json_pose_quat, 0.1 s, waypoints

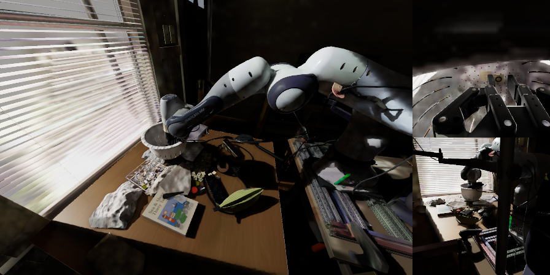R 796 1 43, 11 0 -99, 1 100 0, 27. Camera 459 493 601, 20 -75 -63, -97 -26 1
{"arm": {"position": [0.796, 0.001, 0.043], "rotation": [0.055, 0.005, 0.998, -0.001], "gripper": 0.027}}

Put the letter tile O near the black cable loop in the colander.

{"arm": {"position": [0.796, 0.001, 0.109], "rotation": [0.054, 0.001, 0.999, -0.001]}}
